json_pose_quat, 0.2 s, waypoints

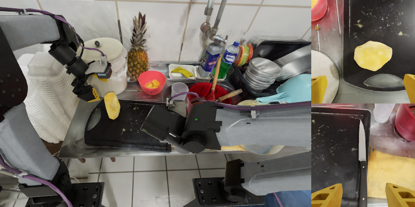R 182 -79 96, 64 -1 -77, -2 -100 0, 49. L 335 181 146, -2 -48 -88, -99 10 -4, 93. Camera -80 7 532, 66 -6 -75, -5 -100 4
{"right": {"position": [0.182, -0.079, 0.096], "rotation": [0.003, 0.940, -0.010, 0.340], "gripper": 0.049}, "left": {"position": [0.335, 0.181, 0.146], "rotation": [0.172, 0.646, -0.722, 0.181], "gripper": 0.093}}

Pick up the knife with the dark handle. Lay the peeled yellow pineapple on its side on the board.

{"right": {"gripper": 0.048}, "left": {"position": [0.325, 0.170, 0.148], "rotation": [0.212, 0.630, -0.726, 0.175]}}
